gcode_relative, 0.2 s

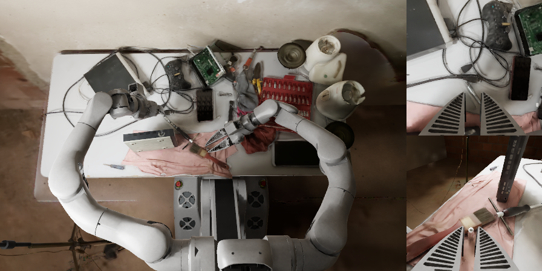R 405 69 29, -35 74 -57, 90 43 0, 22. L 542 292 114, 22 -25 -94, 19 -94 30, 28. Camera 96 97 1406, 26 0 -97, 0 -100 0

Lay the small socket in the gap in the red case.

T1 G91 G1 X-0.2 Y0.4 Z-0.9 A0.0 B0.0 C0.0 S22.1
T2 G91 G1 X3.0 Y0.9 Z3.6 A-0.3 B-0.8 C0.0 S29.1
